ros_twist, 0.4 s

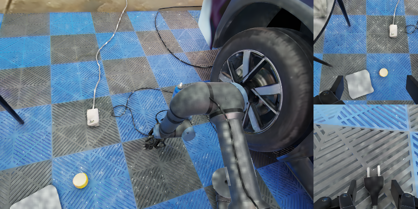R 522 -276 25, -12 72 -68, 99 17 0, 52. L 374 288 753, 45 -2 -89, 0 -100 3, 88. Camera 68 -6 1110, 54 -30 -78, -31 -94 15

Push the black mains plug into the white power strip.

right_twist: {linear: {x: 0.000, y: 0.004, z: -0.010}, angular: {x: 0.03, y: 0.01, z: 0.02}}
right_gripper: {position: 0.052}
left_twist: {linear: {x: 0.000, y: 0.000, z: 0.000}, angular: {x: 0.00, y: 0.00, z: 0.00}}
left_gripper: {position: 0.088}
